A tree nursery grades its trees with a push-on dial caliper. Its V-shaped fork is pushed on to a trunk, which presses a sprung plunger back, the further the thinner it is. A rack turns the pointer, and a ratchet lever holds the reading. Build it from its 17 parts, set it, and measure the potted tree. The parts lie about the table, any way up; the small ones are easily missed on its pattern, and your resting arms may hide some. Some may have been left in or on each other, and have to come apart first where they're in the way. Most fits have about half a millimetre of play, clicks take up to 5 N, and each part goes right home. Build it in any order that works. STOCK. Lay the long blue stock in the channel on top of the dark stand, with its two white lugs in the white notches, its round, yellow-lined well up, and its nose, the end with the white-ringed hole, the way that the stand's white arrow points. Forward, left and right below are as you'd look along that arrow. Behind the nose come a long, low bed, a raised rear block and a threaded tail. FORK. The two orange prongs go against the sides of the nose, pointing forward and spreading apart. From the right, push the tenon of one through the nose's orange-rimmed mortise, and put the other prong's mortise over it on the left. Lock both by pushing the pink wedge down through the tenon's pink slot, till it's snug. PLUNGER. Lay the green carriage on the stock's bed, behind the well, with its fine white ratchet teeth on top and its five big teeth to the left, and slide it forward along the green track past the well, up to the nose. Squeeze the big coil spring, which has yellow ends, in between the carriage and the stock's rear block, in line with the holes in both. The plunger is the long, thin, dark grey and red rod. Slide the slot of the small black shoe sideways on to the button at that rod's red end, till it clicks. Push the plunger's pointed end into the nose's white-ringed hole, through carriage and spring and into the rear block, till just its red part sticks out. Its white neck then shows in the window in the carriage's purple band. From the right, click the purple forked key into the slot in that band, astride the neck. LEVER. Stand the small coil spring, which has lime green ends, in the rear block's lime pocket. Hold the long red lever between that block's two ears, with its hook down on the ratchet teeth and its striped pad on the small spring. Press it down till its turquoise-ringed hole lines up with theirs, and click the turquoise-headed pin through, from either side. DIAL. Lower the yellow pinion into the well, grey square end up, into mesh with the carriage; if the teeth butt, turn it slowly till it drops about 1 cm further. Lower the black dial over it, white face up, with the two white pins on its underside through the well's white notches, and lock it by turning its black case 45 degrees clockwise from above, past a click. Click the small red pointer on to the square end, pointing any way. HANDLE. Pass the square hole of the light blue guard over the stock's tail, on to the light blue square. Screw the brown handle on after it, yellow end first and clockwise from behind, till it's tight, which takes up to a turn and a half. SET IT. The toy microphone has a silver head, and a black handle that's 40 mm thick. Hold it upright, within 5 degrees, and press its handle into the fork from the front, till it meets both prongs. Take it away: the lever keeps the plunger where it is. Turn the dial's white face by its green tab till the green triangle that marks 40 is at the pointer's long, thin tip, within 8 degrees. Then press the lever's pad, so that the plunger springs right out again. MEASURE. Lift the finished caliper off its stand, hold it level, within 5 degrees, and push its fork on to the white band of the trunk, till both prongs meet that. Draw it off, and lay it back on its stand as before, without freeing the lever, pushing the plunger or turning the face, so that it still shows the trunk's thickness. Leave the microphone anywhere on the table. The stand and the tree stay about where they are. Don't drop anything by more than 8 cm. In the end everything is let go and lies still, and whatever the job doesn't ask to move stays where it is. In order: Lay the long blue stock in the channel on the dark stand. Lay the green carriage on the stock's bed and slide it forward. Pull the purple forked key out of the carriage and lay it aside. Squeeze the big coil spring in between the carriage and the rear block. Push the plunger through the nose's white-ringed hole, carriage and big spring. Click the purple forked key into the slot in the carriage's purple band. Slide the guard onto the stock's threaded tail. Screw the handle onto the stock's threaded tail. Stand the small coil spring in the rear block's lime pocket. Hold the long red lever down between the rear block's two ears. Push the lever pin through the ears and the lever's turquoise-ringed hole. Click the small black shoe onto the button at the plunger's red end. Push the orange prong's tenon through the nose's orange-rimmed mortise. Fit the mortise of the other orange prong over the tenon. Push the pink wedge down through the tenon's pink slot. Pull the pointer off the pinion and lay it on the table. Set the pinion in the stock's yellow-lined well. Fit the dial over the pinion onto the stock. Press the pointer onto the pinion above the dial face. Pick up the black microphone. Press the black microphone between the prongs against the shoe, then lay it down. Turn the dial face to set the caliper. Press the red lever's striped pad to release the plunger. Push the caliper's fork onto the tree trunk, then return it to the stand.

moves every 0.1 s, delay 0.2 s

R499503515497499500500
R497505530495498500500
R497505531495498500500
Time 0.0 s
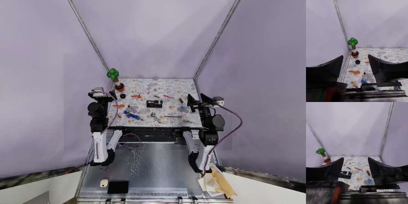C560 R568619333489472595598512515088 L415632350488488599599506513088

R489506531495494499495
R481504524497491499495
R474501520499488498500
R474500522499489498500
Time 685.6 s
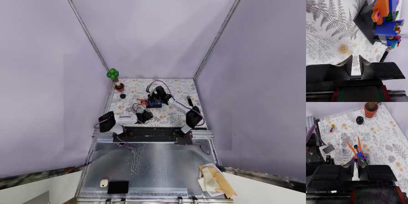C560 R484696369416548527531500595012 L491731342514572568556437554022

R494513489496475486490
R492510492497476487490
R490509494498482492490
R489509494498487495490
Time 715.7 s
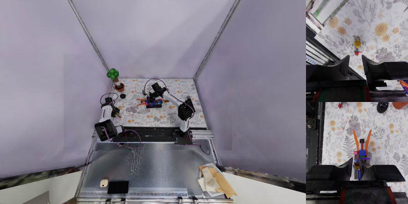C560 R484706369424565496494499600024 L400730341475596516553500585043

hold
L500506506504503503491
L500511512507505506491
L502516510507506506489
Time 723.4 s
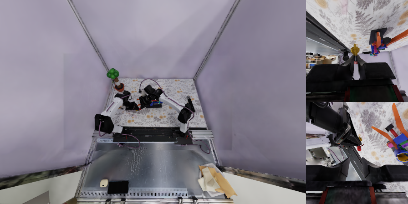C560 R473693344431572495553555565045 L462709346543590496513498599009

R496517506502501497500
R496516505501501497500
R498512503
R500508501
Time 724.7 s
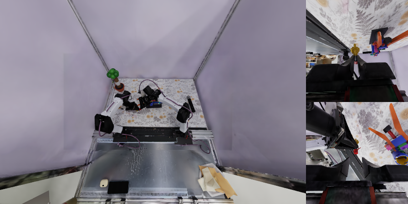C560 R472698346433574498556552565045 L463709346543590495513499599009

R489510501500500501494
R491509500
R492508500
R493506501
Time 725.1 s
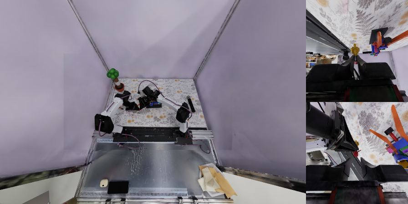C560 R469700346432574497555553565035 L463709346543590495513499599009

R494505501
R495506501
R495507500499501500500
R495507500
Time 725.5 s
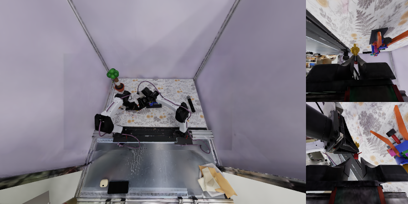C560 R468702346432573497554553565035 L462709346543590496513499599009

R496505500
R498503500
hold
hold
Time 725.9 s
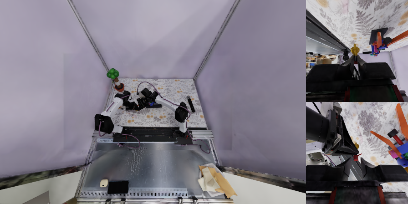C560 R467704346432573497555553565035 L462709346543590496513499599009

hold
hold
hold
hold
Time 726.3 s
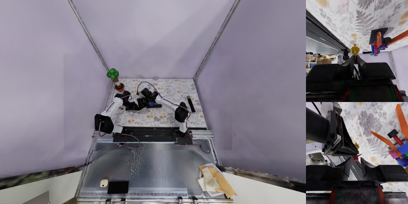C560 R466703346432573497555553565035 L462709346543590496513499599009

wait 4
R500500500500500499466
R500500500500500499466
R500500500500500500479
R500499500500500500486
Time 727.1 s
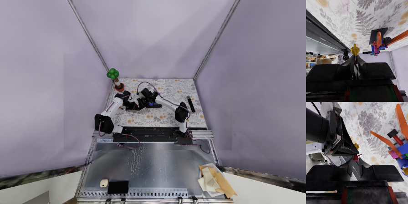C560 R466704346432573497555553564018 L462709346542590496513499599009

R500499500500500500486
R500499500500500500486
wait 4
R503497499499500500490 L494505501500499503493
R505496498498500499490 L489509502500498507493
R506495497 L485512502499498509493
R508493497 L483515502499498511493
R508491497 L481516501499497512493
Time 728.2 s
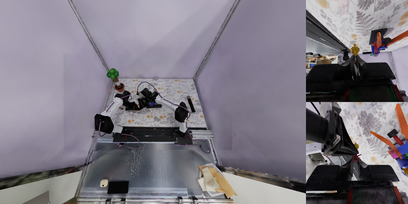C560 R466704346432574497555553564015 L462710346542591496513498599009

R509490496497500499490 L479518501498497513493
R510489496497500499490 L477520501498497514493
R510487495497500500490 L476522501498497515493
R510486495 L478521500497497514493
R507484496 L483518499497497510493
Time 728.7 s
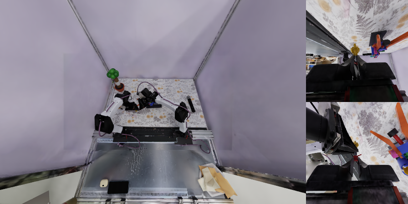C560 R467704346433574497556553564015 L460711346537593497513499599009

R505483497 L487516498496497507493
R504482498500499503490 L489515497495498505493
R503481499500499504490 L491514496495498504493
R503481499500499504490 L491514496495498504493
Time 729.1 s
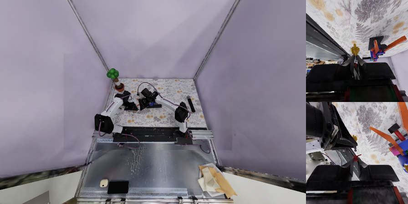C560 R468705345435576495557553563015 L457713347531595498512498599009

R502482500501500504490 L492514496495499504493
R502484501501500504490 L492514496495499504493
R502488501501500503490 L493512496496499503493
R500494501 L495508497497499502493
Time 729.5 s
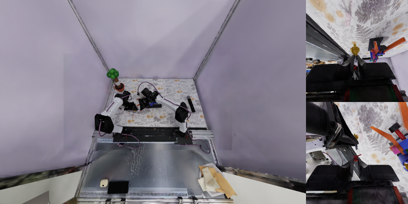C560 R469702344434575495556554563015 L456714347529596497511499599009

L498503498
R500504500
R500504500
R500504500
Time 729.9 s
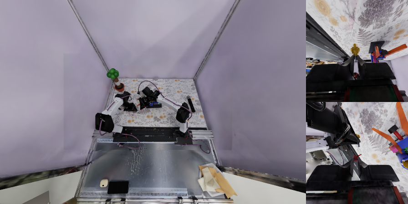C560 R469699344432573495555555563015 L455716346527596495510503599009

R500504500
R500504500
R500504500
R500504500
R500504500
R500503500
R508509498500499495490 L506486498499500499493
R515514496500497491490 L511472495497501497493
R516514496500497491490 L511470496498501497493
R521518496501496488490 L518467503502502489493
R525520497502496486490 L521471506504502482493
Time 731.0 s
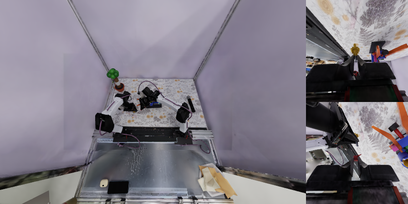C560 R471700343434575494555554563015 L455714345527596493510505599009

R534526496503494481490 L523474507504502477493
R541531496503493477490 L524475509505502474493
R534527497502494480490 L519479509506502479493
R537531496502493478490 L520482508506503478493
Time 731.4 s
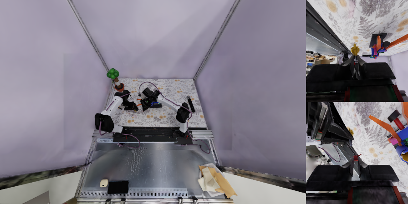C560 R477703341443581492558548566015 L460708345538592492510504599009

R540534495502492476490 L522484506506503476493
R533528496502493480490 L518486505506503480493
R538531495501493478490 L520484506506502478493
R542535493501492476490 L522481508507502476493
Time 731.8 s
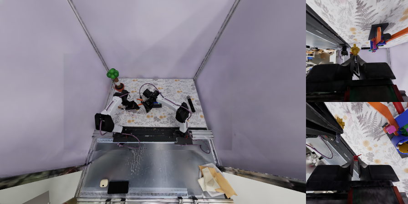C560 R485709340457590490561537570015 L464706347554584493510502600009

R537532494500494479490 L518483507507502479493
R541535492500493476490 L520482507507502478493
R543535492500492475490 L522480508507502476493
R538530492500493478490 L519482507506502479493
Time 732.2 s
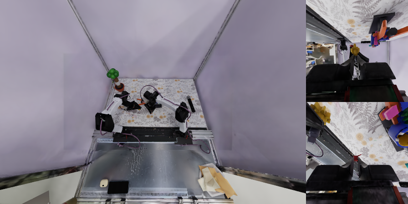C560 R493715339471595490563527573015 L468704347566574494510500600009

R541532490500492476490 L519486504504502479493
R543532489500491474490 L520489501502502479493
R537527490500492478490 L517492500501502482493
R535527490499492478490 L513490501502502486493
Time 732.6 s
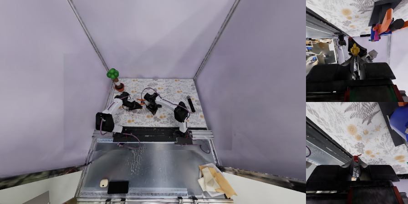C560 R502721338487599490563517576015 L472703348577564495510496599009

R533527491499492478490 L510486503503502490493
R530529491499492481490 L508486502504502492493
R527530491499493483490 L507488501503502493493
R524528493499495487490 L506489500502502494493
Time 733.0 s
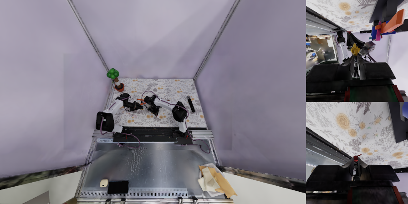C560 R508728337501599490561507579015 L474704348582557495509496600009

R519525497500496491490 L505491500502502495493
R515521498500497493490 L503493500501501497493
R513519499500497493490 L502496501
R512518499500497493490 L501498501
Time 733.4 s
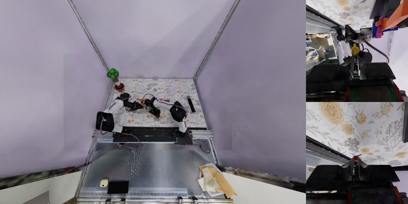C560 R513734334510599488560504580015 L475702348584554494510495599009

R512516498499497493490
R513516497499497493490
R513514497499497493490
R513514497499497493490
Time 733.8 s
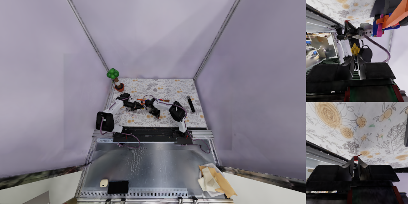C560 R513737335509599488559504580015 L476701348585552494510494599009

R513514498499498493490
R513514497499498493490
R514514496499498492490
R514512496499497493490
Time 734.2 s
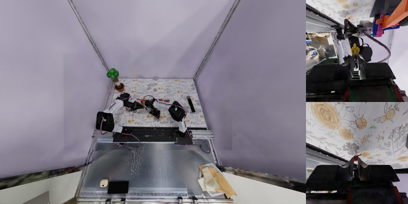C560 R513739334510599488559504581015 L476701348585552494510494599009

R514510497499498493490
R513508497499498493490
R513507497499498493490
R512507497499497493490
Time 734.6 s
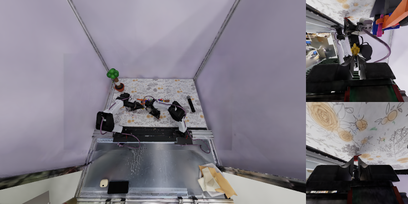C560 R513740334510599488559504581015 L476701348585552494510494599009

R513507497499497493490
R512506497499498493490
R510504497499498495490
R506501498499499497490
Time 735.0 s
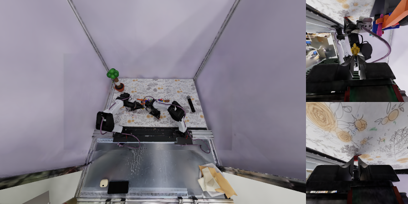C560 R514742334512599488559503581015 L476701348585552494510494599009

R504499498
R502498498
R501499498
hold
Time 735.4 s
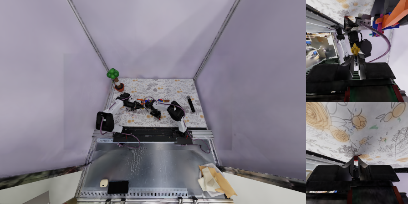C560 R516742334515598488558501582015 L476701348585552494510494599009

hold
hold
R499499500500500500516
R499500500500500500516
R499500500500500500515
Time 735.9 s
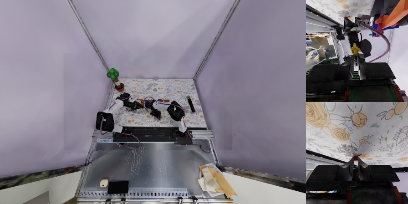C560 R517742334516598487558501582015 L476701348585553495510494599009

hold
hold
hold
hold
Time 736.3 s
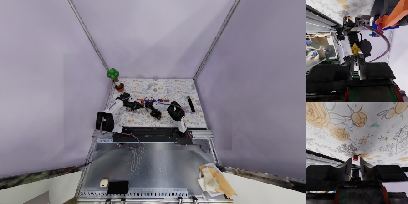C560 R517742334516598487558501582030 L476701348585553495510494599009

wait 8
R501491499500499500500
R504482498499498499500
R506469502500495503500
R507458507502493507500
R511446512505490514500
R514436515507488520500
R517432518508488524500
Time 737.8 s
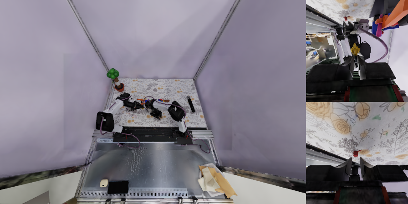C560 R518737333517598487554502584030 L476701348585553495510494599009

R520434517508488524500
R515441513507488524506
R508445512507487524506
R494447512509487526505
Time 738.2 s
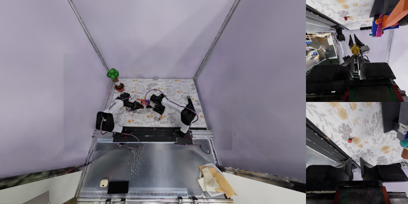C560 R523717340496600498545503589031 L476701348585553495510494599009

R484447513511488527500
R471450512512488528500
R461452512513488529500
R453458511512489528500
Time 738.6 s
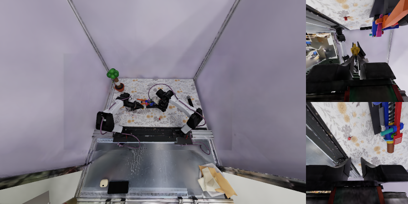C560 R524703343477597504536504593036 L476701348585553495510494599009

R447461511513490527500
R448464510512491525500
R444464508512490525500
R443465507512491525500
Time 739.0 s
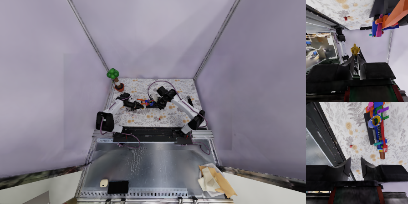C560 R514695345458590509527503596036 L476701348585553495510494599009

R445467507511492524500
R444469506510492523500
R446471507509493523500
R454474507507494520500
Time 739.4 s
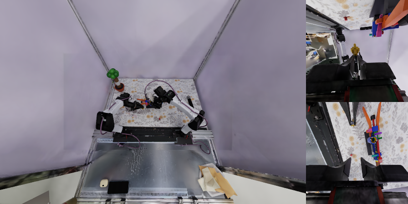C560 R502689345444582512518498598036 L476701348585553495510494599009

R458479507506496517500
R462482506505497515500
R465483506505498514500
R469486505504498512500
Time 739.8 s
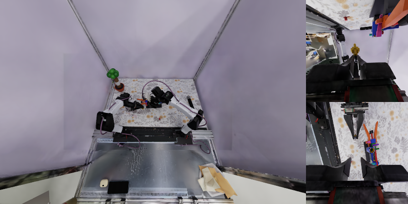C560 R492687346436576512513495599036 L476701348585553495510494599009

R474488506503499511500
R477491506502499509500
R478492506502499509500
R479492505502499508500
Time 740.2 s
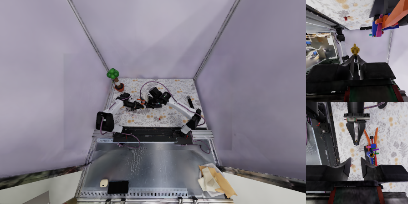C560 R487687346433574512511494599036 L476701348585553495510494599009

R479491504502499509500
R480491504502500508500
R482489505502500509500
R485488505502500508500
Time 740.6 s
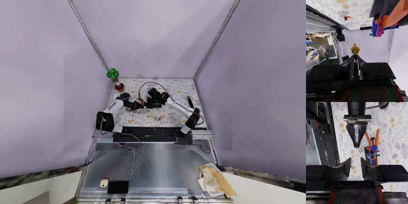C560 R484690346433574511510495599036 L476701348585553495510494599009

R487487506503500508500
R487487506503500508500
R487487505503500508500
R487487505503500508500
R489488505502500508500
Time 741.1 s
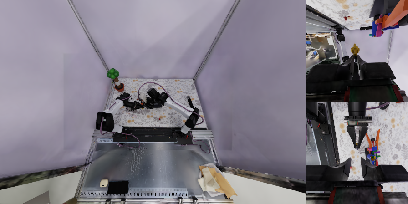C560 R483690346433574510510495599036 L476701348585553495510494599009

R491490503501500506500
R494492501501500504500
R497495500
R499497500
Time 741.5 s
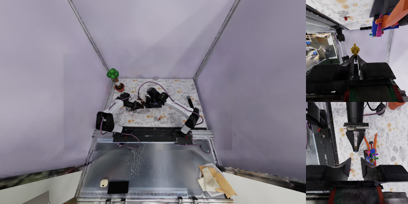C560 R481688347429570512511494599036 L476701348585553495510494599009

R500498499
R501498499
R501498499
R501499499
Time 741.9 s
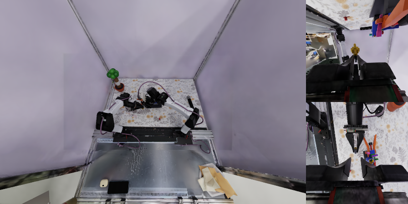C560 R480687347428569512511493599036 L476701348585553495510494599009

R501499499
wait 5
R497501501500500501493
R493503502500500502493
R490506502500500502490
R489509503500499502494
R490511503
R491515503
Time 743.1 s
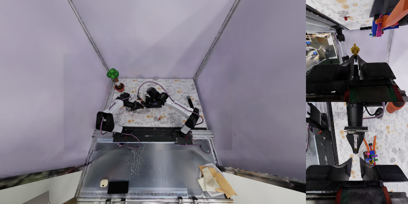C560 R479687347427568513511493599027 L476701348585553495510494599009

R491519503
R492520502
R493522502497500497500
R493524502497500497500
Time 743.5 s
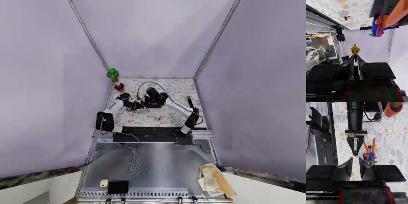C560 R477686347426566513510492599025 L476701348585553495510494599009

R494523502497501497500
R495520501498501497500
R497518501498501498500
R499518502498501497500
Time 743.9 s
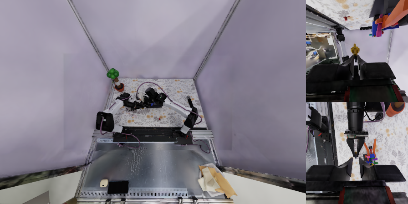C560 R475688347426566512510493599025 L476701348585553495510494599009

R500518503498501497500
R500518503498501497500
R500517503498501497500
R500512503
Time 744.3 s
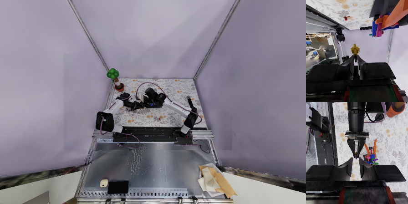C560 R475688347426566512509493599025 L476701348585553495510494599009

R501505502
R501499502
R501498502
R501498501
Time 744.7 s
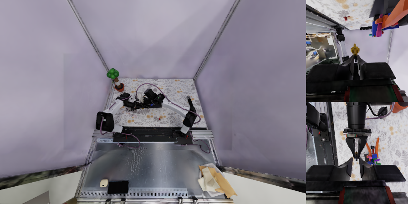C560 R474693347428568510509495599025 L476701348585553495510494599009

R501498501
R501498500
R501498500
R501498500
R501498500
R501498500
R501498500
R502498501500500500490
R503497503500500500490
R502497502500500500479
R502497501500500500485
